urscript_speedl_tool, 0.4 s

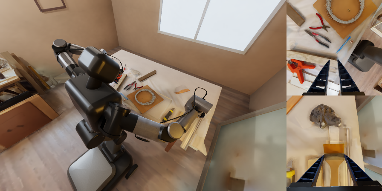R 430 764 453, 32 90 29, 78 -7 -62, 66. L -255 686 771, 34 94 -3, -7 0 -100, 23. Camera 825, 0 76 66, 100 0 0

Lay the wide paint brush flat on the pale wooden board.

speedl(in_tool([-0.133, -0.141, -0.074, 0.12, 0.00, -0.06]), a=5) # right
rq_move(192) # right
speedl(in_tool([0.000, 0.000, 0.000, 0.00, 0.00, 0.00]), a=5) # left
rq_move(194) # left
